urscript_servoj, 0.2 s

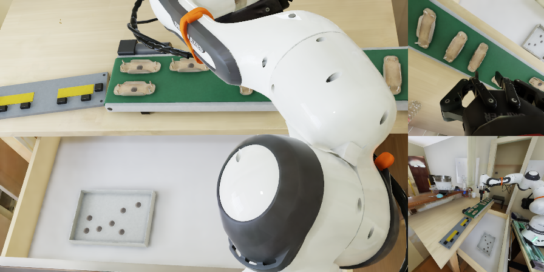R joints -84 55 84 -100 -55 102 -3, 591 -224 106, 0 2 -100, -23 97 2, 48. Camera -48 -193 848, 52 6 -85, -17 -97 -17
servoj([-1.4617, 0.9542, 1.4610, -1.7491, -0.9615, 1.7829, -0.0458])
rq_move(116)

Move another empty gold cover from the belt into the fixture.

servoj([-1.5404, 0.8858, 1.4260, -1.8219, -0.9222, 1.8489, 0.3357])
rq_move(118)
